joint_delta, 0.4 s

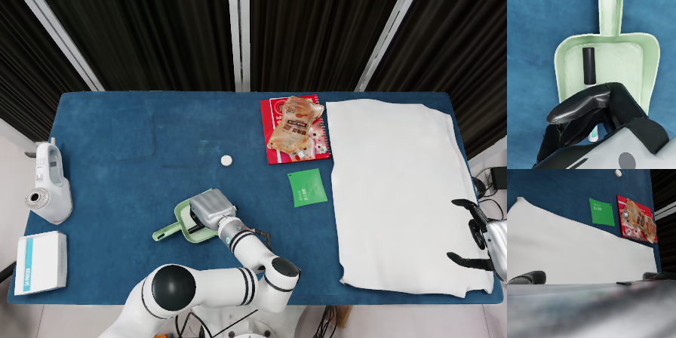R joints 5 -59 1 -90 -93 86 13, 329 -402 203, 39 63 -68, 85 4 53, 100, tips -30 73 137, -36 156 139, -42 82 97, -58 80 89, -63 82 58. L joints -98 -127 -33 -48 -35 96 70, 395 94 15, 0 0 -100, 90 43 0, 23, tips 7 94 117, 23 113 143, 29 81 92, 42 78 76, 60 72 74. Camera 190 -3 854, 38 0 -93, 1 -100 0

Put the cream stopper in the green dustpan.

L508558503401494535502509t500500499i500499500
